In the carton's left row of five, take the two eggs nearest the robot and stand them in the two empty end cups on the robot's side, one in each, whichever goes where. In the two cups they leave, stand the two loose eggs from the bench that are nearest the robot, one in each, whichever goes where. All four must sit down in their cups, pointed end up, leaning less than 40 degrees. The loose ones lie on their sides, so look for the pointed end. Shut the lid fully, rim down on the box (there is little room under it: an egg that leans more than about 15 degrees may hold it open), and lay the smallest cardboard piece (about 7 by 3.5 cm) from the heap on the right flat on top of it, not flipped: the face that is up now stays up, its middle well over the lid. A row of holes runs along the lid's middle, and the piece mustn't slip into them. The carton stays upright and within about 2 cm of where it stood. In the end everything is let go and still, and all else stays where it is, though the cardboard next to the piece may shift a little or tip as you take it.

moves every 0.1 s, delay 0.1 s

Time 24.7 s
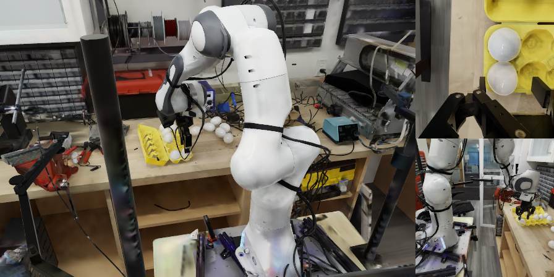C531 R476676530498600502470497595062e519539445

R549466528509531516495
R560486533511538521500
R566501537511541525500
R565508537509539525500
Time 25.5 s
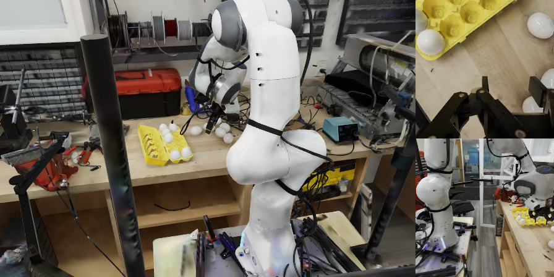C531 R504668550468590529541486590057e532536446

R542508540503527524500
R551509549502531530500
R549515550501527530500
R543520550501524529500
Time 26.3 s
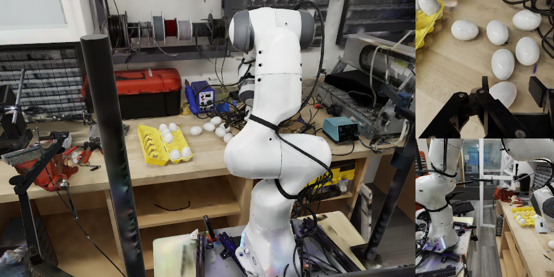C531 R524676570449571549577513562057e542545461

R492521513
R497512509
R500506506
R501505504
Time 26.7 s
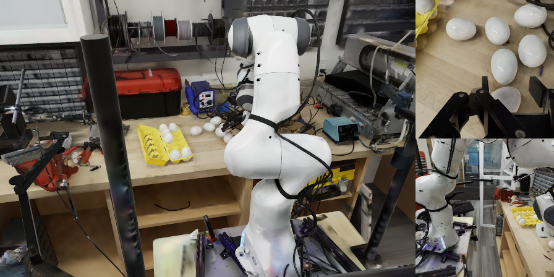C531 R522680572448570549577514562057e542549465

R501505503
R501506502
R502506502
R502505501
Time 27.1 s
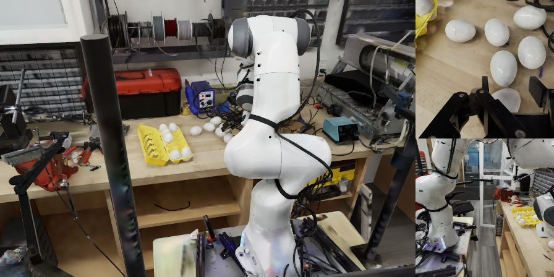C531 R522681572447570549577514562057e542550466

R503503501
R502501501
hold
hold
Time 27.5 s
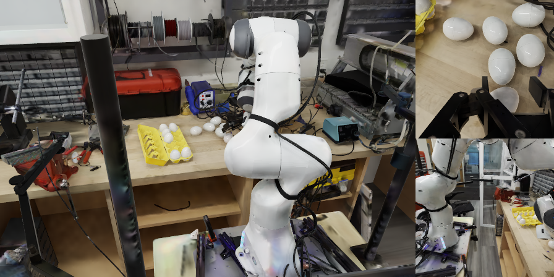C531 R522682573447569549577514562057e543550466

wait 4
R497503501
R494506504
R490512508
R487516511
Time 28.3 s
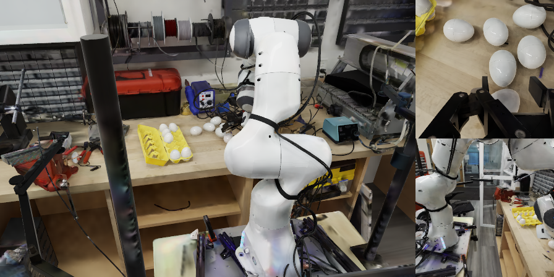C531 R521682573447569549577515562057e543551467

R488517511
R489517511
R491515510
R492512510
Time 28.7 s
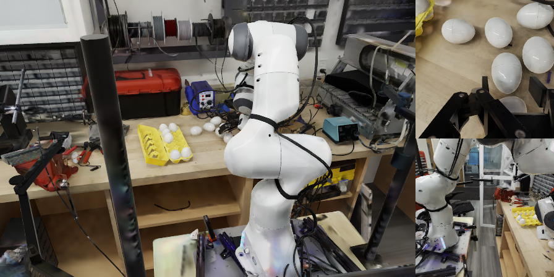C531 R518686576447569549577515562057e542554470

R493510509
R494508508
R494508507
R494509507
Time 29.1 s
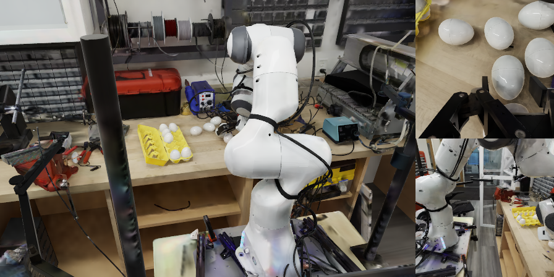C531 R516688578447569549577515562057e542557472

R495508505
R496507504
R497505503
R498503502
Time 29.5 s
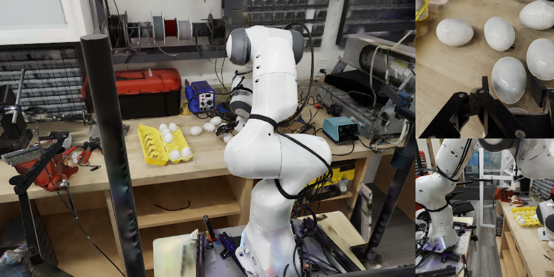C531 R515690579447569549577515562057e541558473

R498502502
R498502501
R498502501
R499502501
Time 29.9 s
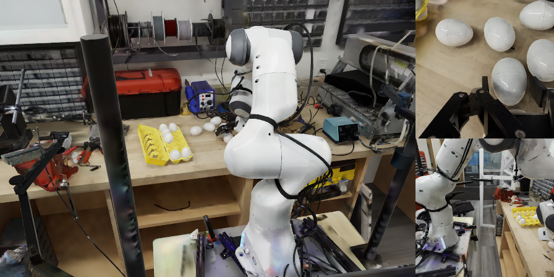C531 R515690579447569549577515562057e541559473

hold
R502501500
R503500500
R502500500
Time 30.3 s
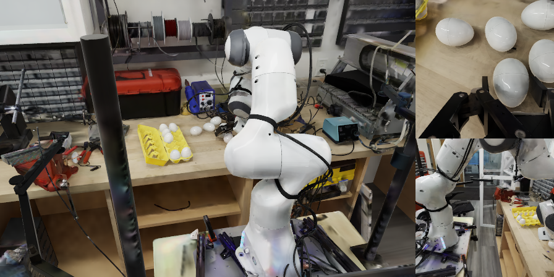C531 R515690579448570549577514562057e540559473

hold
hold
hold
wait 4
R500499500500501501460
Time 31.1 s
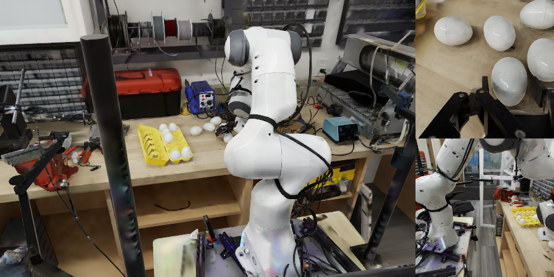C531 R515690579448570549577514562057e540559473

R499499500500501501460
R499499500500500500460
R499499499500500500460
R500499499500500500460
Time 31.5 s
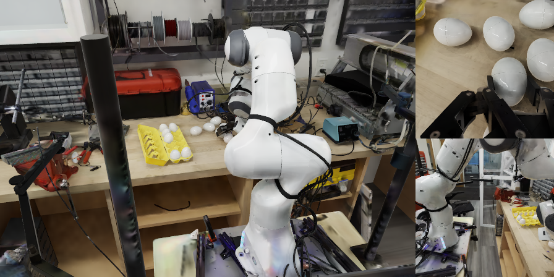C531 R515690579448569550578514561044e540559473

R500499499500500500460
R500499499500500500460
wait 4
R500492499
R500485499
R500468499
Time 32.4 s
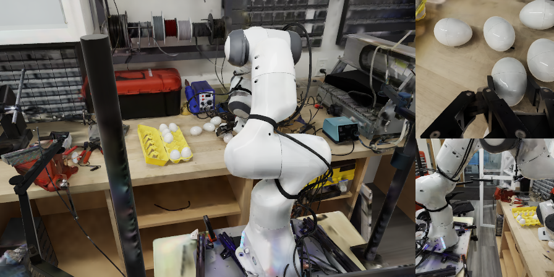C531 R515690579448569550578514561044e540558473

R500452498
R491443490503492491490
R483440481506484482490
R474454473509477472490
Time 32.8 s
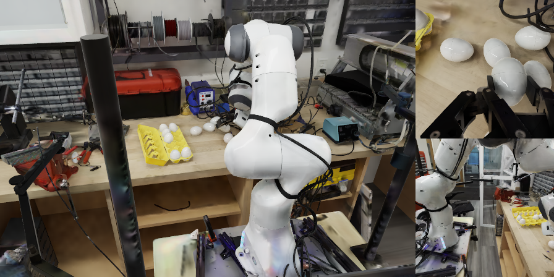C531 R513676582449569551574506567044e538552468

R469469468510472467490
R467484466511468464490
R470494467512466463490
R474498469513464464490
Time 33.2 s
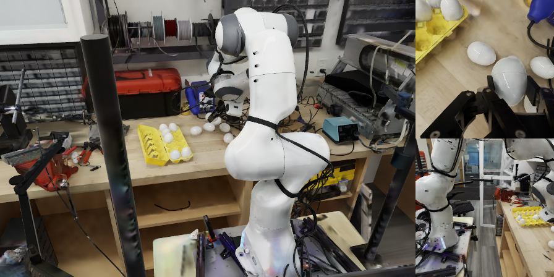C531 R501668575459579546548476584044e531546460

R475498472513463465490
R476496474514463465490
R475494475515462466490
R473493475516462467490
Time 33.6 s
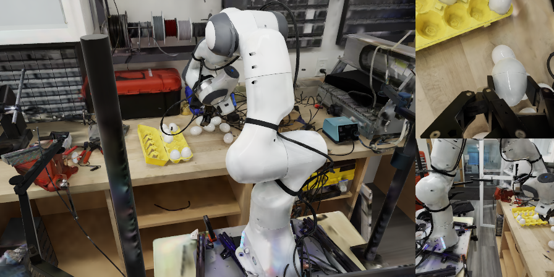C531 R491669568470585544502454589044e524544456

R473492475516461467490
R473491475517461467490
R472491476517461468490
R471491476518462468490
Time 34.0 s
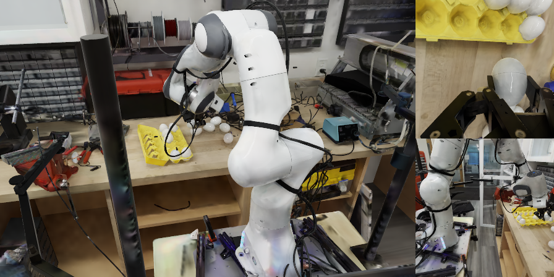C531 R481668563480585549454448572044e517544451

R471491476519462468490
R470491477520463468490
R469493478521463468490
R468495480522464466490
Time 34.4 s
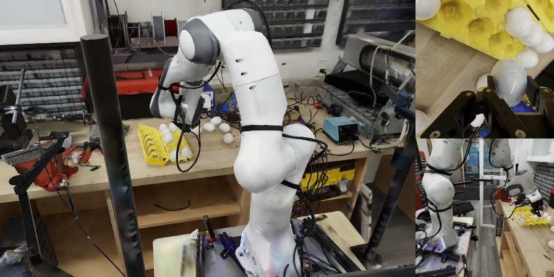C531 R471665556485580558418457538044e506544444

R468498482523464465490
R469505485522467465490
R470511487521470467490
R479521492516477474490
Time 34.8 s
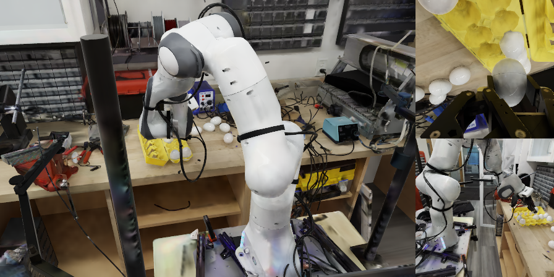C531 R461665549489571570401483501044e494549437

R486529497513484480490
R493527503508490487490e470533501
R495522507506493492490
R494512509504495496490
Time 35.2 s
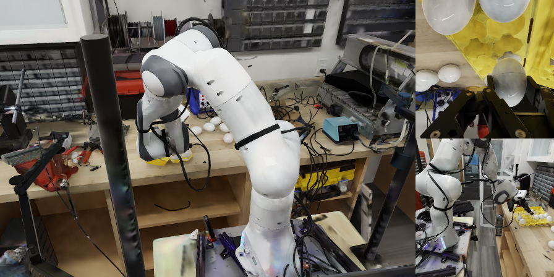C531 R459674546492567574401500489044e485557434

R492504508503496499490
R491500506503497500490
R491499505502497501490
R492500504502498501490
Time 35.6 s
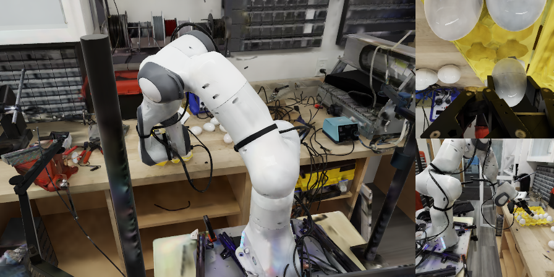C531 R459675547492566575401501488044e483559435

R492501504502498501490
R494501504
R497502503
R499501503
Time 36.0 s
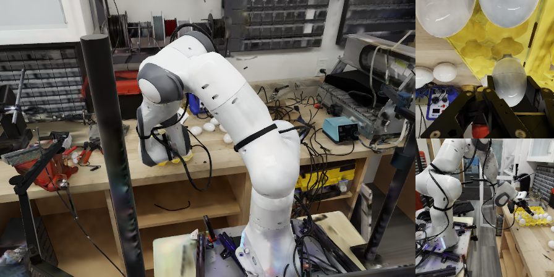C531 R457675548490565576401501486044e482560435

hold
hold
hold
hold
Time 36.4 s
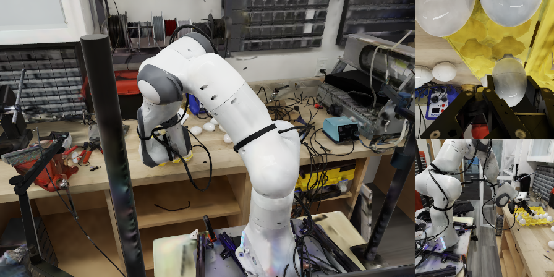C531 R458675549490564576401501486044e482561436

R499500498
R500500498
R500500498
R500500498
R500500498
R500500498
R500500498
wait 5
R501504499499500503490
R501509498498500507490
R501513499498500507490
R504513499498500505490
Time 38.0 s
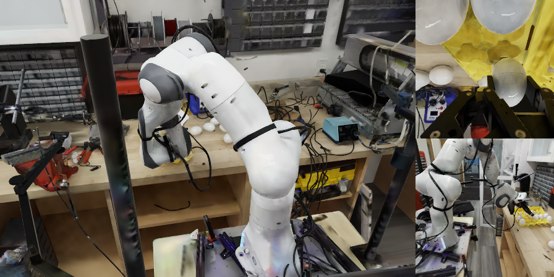C531 R457678548487565575401496486044e483561438

R504511499499500504490
R501511498499500503490
R501510497
R503511499
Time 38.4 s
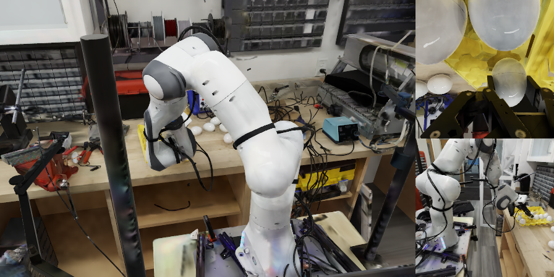C531 R456680548484565574401492486044e484562442

R504511501
R505512502
R504509502
R503506501
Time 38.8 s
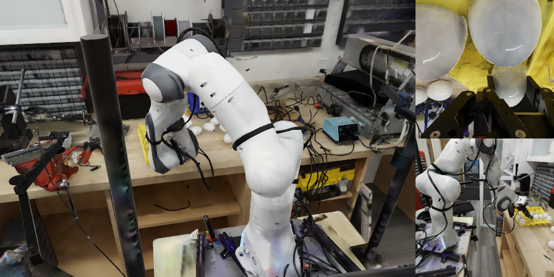C531 R457683548484566573401491486044e483563442

R501503501
R501502501
R501501502
R502501502
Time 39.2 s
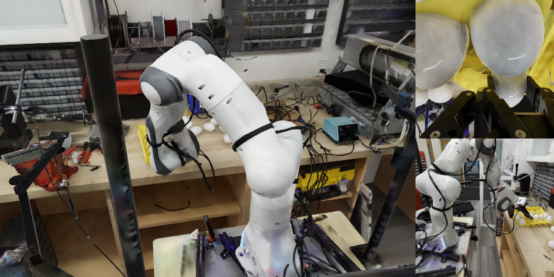C531 R457683548484566574401491486044e482565441

R502501502
R501502501
hold
hold
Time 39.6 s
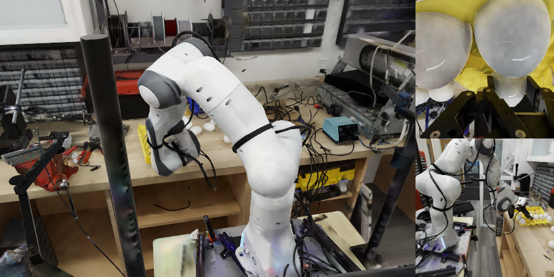C531 R458684548485565574401492486044e481566440

hold
R499499501
R499499501
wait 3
R499499501500500500516
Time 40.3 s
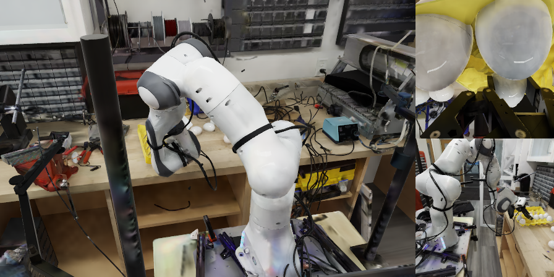C531 R458684548484565574401492486044e480566440

R499500501500500500516
R500500500500500500516
R500500500499500500510
hold
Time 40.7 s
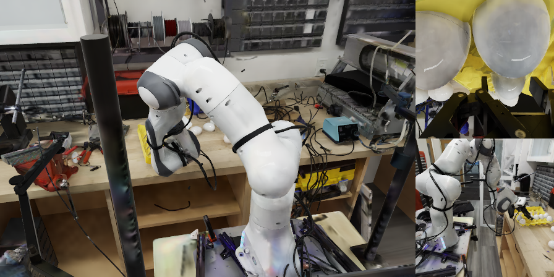C531 R457683548484565575401492486060e480566440

hold
R501501499
R501502498
R501501499
R501501499
R501501499
hold
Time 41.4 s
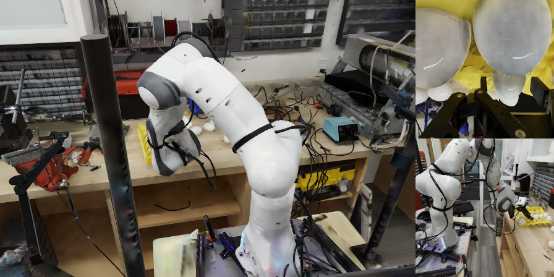C531 R457683548484565574401492486060e480566440

R500494499
R500487499
R500470499
R501455498
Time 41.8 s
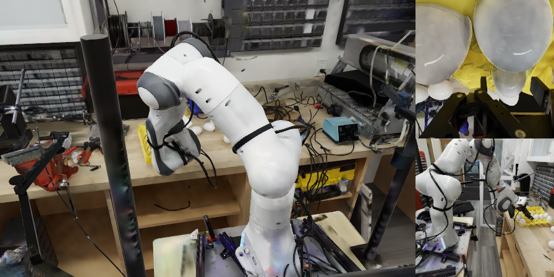C531 R457681549484565575401493486060e482563439

R514445500491501500500
R529442501482502500500
R549456505471502499500
R561469508465502500500
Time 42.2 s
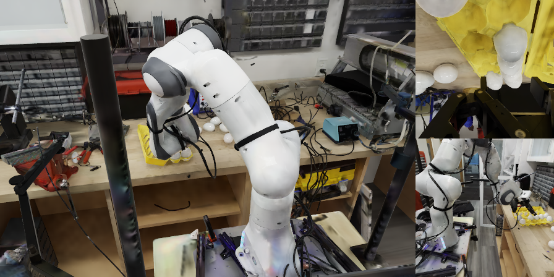C531 R462670552489574566401492492060e492553438

R550476506473501501500
R549478512473501502500
R547486514470501502500
R550491519467502502500
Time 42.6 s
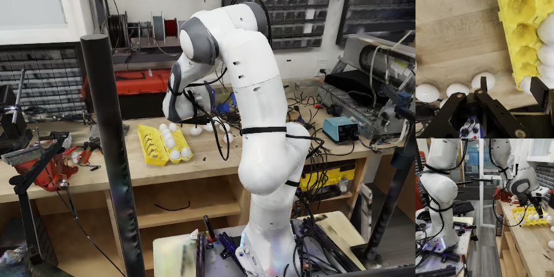C531 R483667555494592538400493501060e513541444

R555492527467503502500
R555494531468504503500
R552498534469505503500
R549505537470505503500
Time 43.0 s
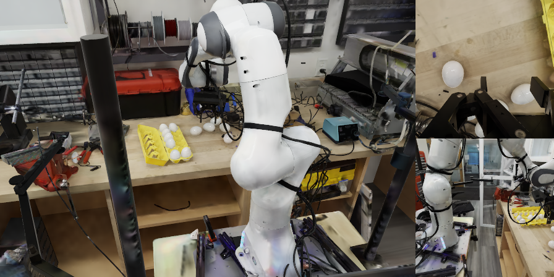C531 R505663559497600502401497511060e522543453

R548509540471505503500
R542520539475504503500
R536528537479503504500
R518539529486501504500
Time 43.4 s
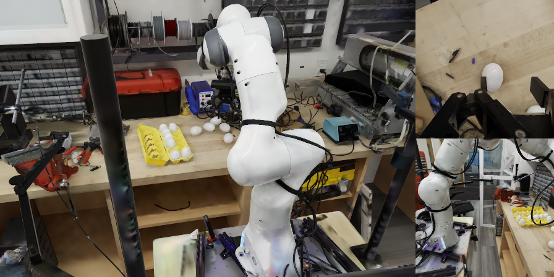C531 R524664564498596474402503519060e525556468

R503544522492499505500
R491538516497498505500e508538524
R485528512500498506500e506524515
R486514512501498506500
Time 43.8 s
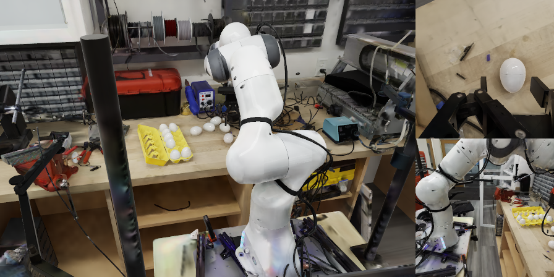C531 R527676566498594465402506520060e527568477

R490505513502499506500
R491501513503499506500
R492501512502499506500
R491502510502499506500
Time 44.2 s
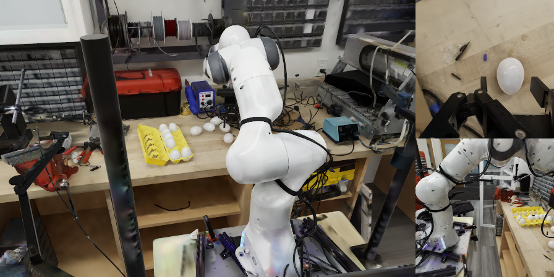C531 R527677567498594466402505519060e527570478

R491502509502499506500
R493503508502499505500
R495503507501500504500
R496503505
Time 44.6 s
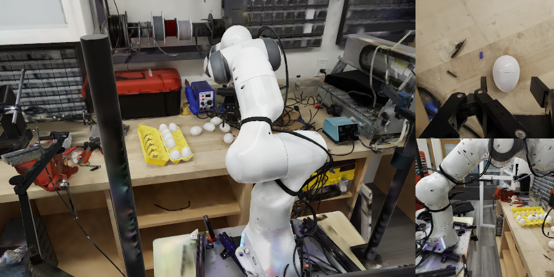C531 R526677569495594466402502519060e528570479

R497502503
R498501501
hold
hold
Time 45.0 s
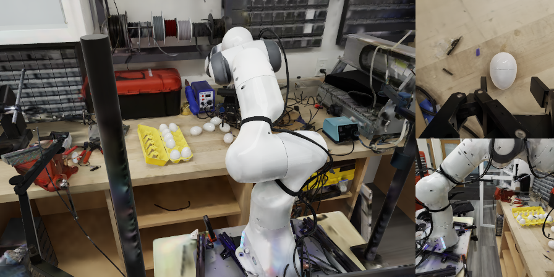C531 R525677570493594467402500519060e528571479

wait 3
R500504497501500499500
R499509495
R499517491
R498522488502500499500
R498523487
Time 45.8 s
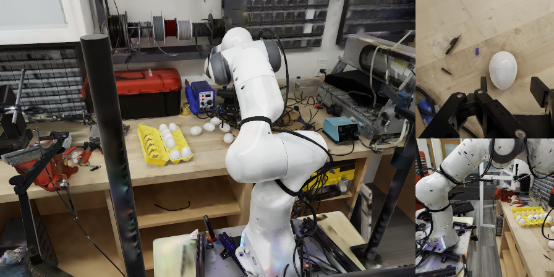C531 R525680569494594468402500519060e528571479

R498520486
R499516487
R499512489
R499510490
